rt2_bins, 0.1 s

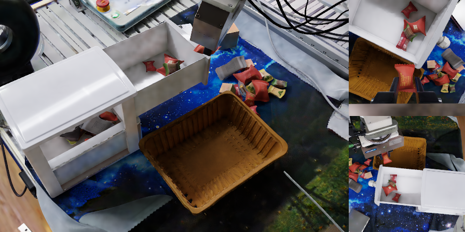R 485 -5 247, 12 4 -99, 37 -93 0, 25. Camera 123 411 724, 46 -40 -79, -65 -76 1

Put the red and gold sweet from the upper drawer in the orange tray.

0 122 127 107 127 132 122 212
